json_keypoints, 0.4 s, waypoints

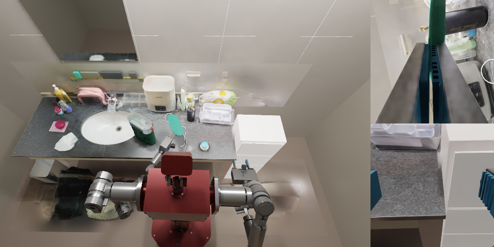R 285 -383 205, 93 1 -38, 0 -100 -1, 74. L 450 65 239, 89 -42 -19, -11 23 -97, 2. Camera -191 -41 1434, 53 2 -85, 4 -100 0
{"right": {"points": [173.9, -383.5, 250.1, 285.1, -335.9, 205.7, 285.1, -429.8, 204.4]}, "left": {"points": [343.7, 114.8, 262.8, 449.2, 67.4, 228.8, 451.5, 62.4, 250.0]}}

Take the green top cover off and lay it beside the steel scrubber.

{"left": {"points": [282.7, 56.7, 160.8, 361.2, -30.1, 132.5, 362.4, -33.1, 152.2]}}
